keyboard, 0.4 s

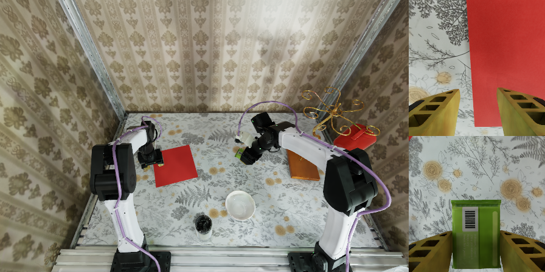R 174 712 464, -35 92 20, 53 2 85, 47. L -245 779 454, 0 100 3, 96 0 26, 40. Camera 811, -1 78 63, 100 1 0

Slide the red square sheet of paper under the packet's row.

R> x10 L> a1 f1 s1 x8
